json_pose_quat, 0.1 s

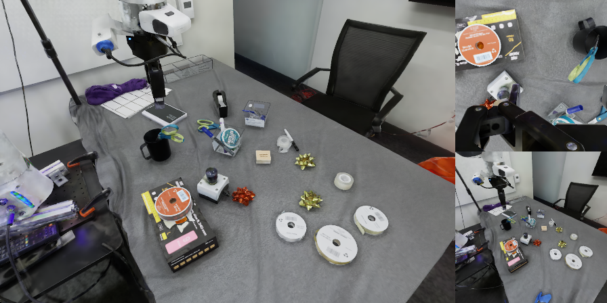R 410 -183 329, -8 11 -99, 27 96 9, 88. Camera 261 -724 622, 40 62 -67, 82 -57 -4
{"arm": {"position": [0.410, -0.183, 0.329], "rotation": [0.046, -0.134, -0.989, -0.050], "gripper": 0.088}}

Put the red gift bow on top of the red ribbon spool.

{"arm": {"position": [0.463, -0.252, 0.282], "rotation": [0.033, -0.233, -0.972, -0.031]}}
